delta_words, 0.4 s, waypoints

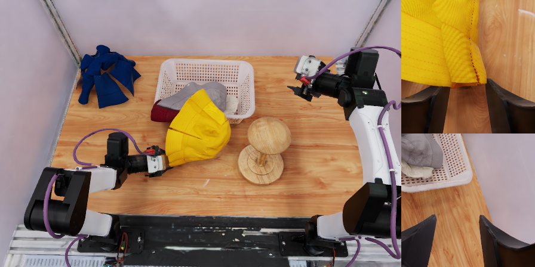R 258 654 569, -71 33 62, 34 -60 72, 54. L -121 903 426, 91 32 26, 12 39 -91, 43. Camera 951, -2 86 51, 100 2 0

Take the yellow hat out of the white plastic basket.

R right 0 tipaway 0 open 1 L up 6 away 6 tipaway 2 close 43
